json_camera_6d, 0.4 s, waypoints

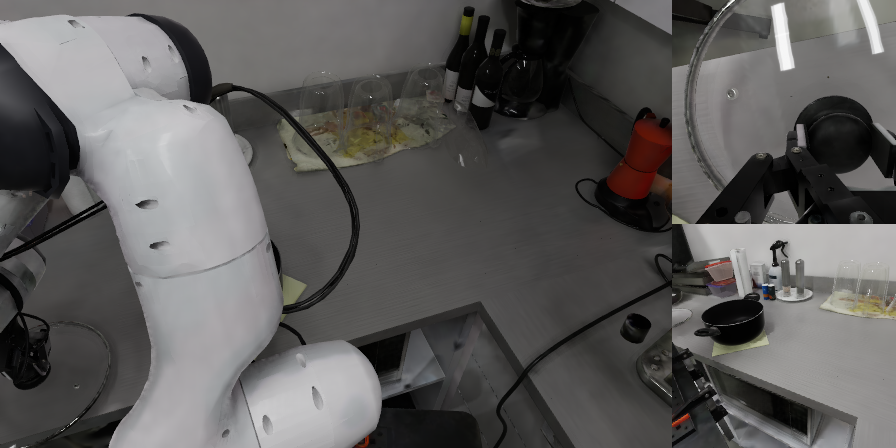R -528 249 835, 2 72 69, -99 11 -9, 47. Camera 874, 0 -69 -73
{"arm": {"position": [-0.528, 0.249, 0.835], "rotation": [0.143, 0.682, -0.717, -0.990, 0.114, -0.089], "gripper": 0.047}}

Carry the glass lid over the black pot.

{"arm": {"position": [-0.491, 0.155, 0.786], "rotation": [0.161, 0.719, -0.676, -0.987, 0.116, -0.112], "gripper": 0.007}}
